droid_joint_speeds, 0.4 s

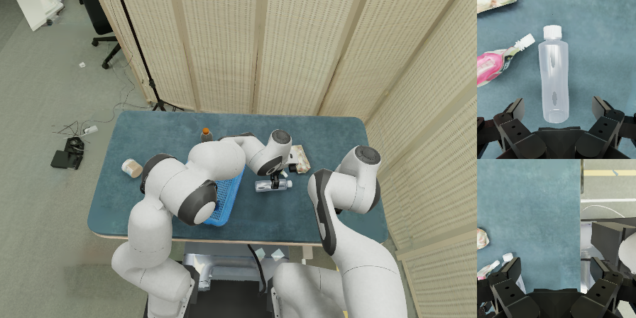R joints -6 -43 -8 -157 -6 114 35, 307 -332 295, -1 0 -100, -100 -1 1, 85. L joints -21 23 -20 -117 9 138 -10, 455 -135 117, -2 -3 -100, -98 -17 3, 85. Camera -88 -5 1255, 48 2 -88, 8 -100 2

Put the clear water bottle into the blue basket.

[0.00, 0.00, 0.00, 0.00, 0.00, 0.00, 0.00, 0.00, -0.03, 0.05, 0.02, 0.01, 0.03, 0.04, -0.02, 0.00]
